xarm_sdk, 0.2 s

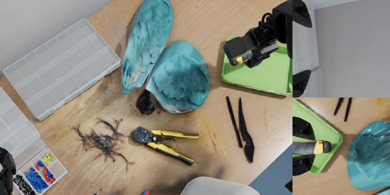R 373 -552 113, 20 -7 -98, 94 -28 21, 33. L 595 228 231, 96 -14 -26, -14 -99 0, 92. Camera 153 45 1126, 29 -25 -92, -65 -76 0
right.set_servo_cartesian([373.3, -552.3, 112.6, 167.9, 0.5, 73.5])
right.set_gripper_position(299)
left.set_servo_cartesian([595.0, 228.2, 230.6, -179.9, -75.0, -8.4])
left.set_gripper_position(850)

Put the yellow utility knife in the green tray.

right.set_servo_cartesian([398.3, -590.0, 114.5, 165.4, -0.1, 58.1])
right.set_gripper_position(0)
